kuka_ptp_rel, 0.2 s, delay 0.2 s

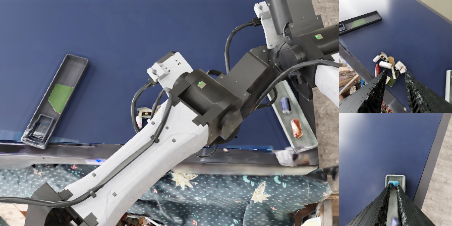R joints 20 132 123 -49 1 2, 544 -119 141, 50 16 -85, 30 -95 0, 16. L joints -44 133 130 -72 -41 -78, 439 48 174, 58 34 -74, 60 -79 11, 40. Camera -15 21 940, 50 5 -87, 1 -100 -5

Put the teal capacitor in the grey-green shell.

R: PTP_REL {A1 0.09, A2 -0.01, A3 0.13, A4 -0.10, A5 0.04, A6 0.06}
R: GRIP(12.1)
L: PTP_REL {A1 0.04, A2 0.04, A3 -0.04, A4 0.06, A5 0.02, A6 0.06}
